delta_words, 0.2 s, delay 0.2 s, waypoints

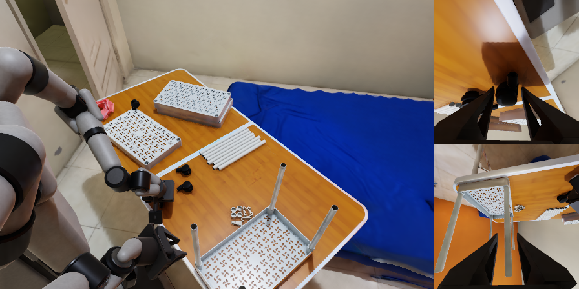R -93 662 276, 60 72 35, -50 -1 86, 36. L -188 840 539, 4 94 33, -100 4 0, 49. Camera 860, 0 73 69, 100 0 0

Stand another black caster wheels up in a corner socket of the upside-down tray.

R near 1 tipaway 0 open 1 L right 3 up 2 away 6 tipnear 18 cw 1 tipright 1 open 1
